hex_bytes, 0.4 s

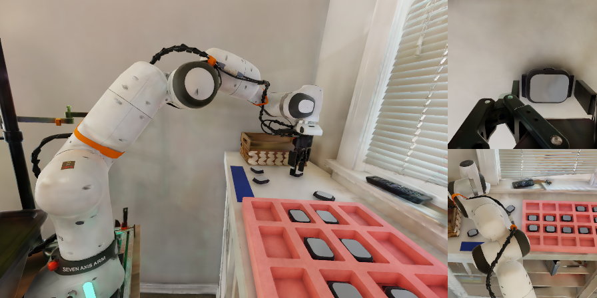R 332 267 711, 0 100 -1, 76 1 66, 67. Camera 286, 2 26 97, 100 -7 0

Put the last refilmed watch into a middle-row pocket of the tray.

80B80581A80180783C5E9
